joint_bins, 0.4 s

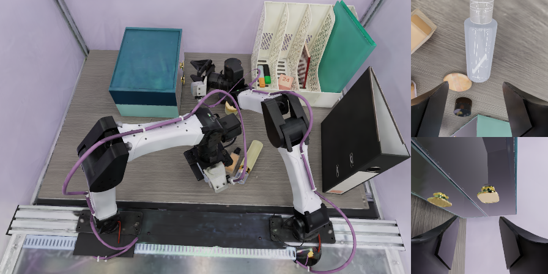R joints 26 142 99 34 -44 -80, 556 73 116, 33 94 -11, 30 0 95, 55. L joints -59 108 84 -65 5 92, 203 14 76, -7 -7 -100, -49 87 -2, 69. Camera -128 7 834, 48 1 -88, 4 -100 1

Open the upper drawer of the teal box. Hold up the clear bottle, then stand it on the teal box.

128 129 129 127 128 127 165 128 130 127 129 128 128 203
